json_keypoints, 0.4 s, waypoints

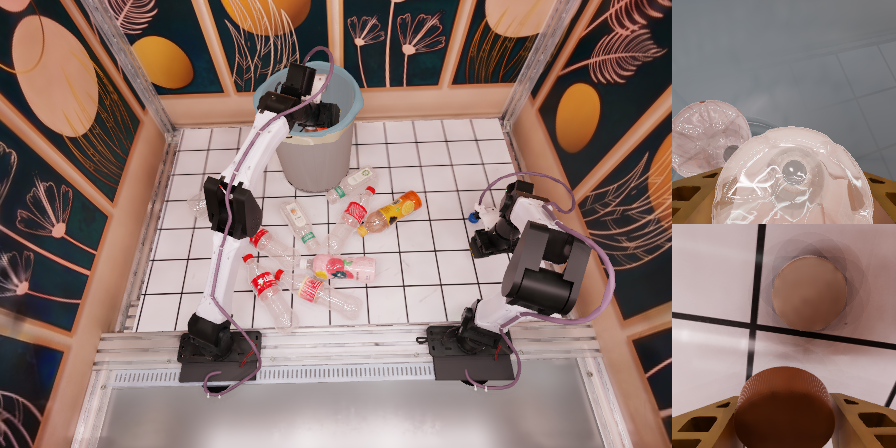R 224 -388 42, 4 2 -100, 17 -99 -2, 39. L 571 37 212, 61 -36 -71, -33 -92 18, 55. Camera -188 -1 952, 49 1 -87, -2 -100 -3
{"right": {"points": [218.8, -390.8, 161.7, 219.0, -358.8, 42.3, 229.1, -417.2, 41.3]}, "left": {"points": [498.3, 80.4, 297.2, 558.5, 2.5, 218.9, 583.6, 72.0, 205.2]}}

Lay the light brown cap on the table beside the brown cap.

{"right": {"points": [213.5, -390.8, 137.5, 210.7, -380.4, 17.6, 214.1, -400.1, 17.5]}, "left": {"points": [501.1, 86.1, 291.1, 559.8, 23.2, 205.7, 572.9, 54.7, 198.5]}}
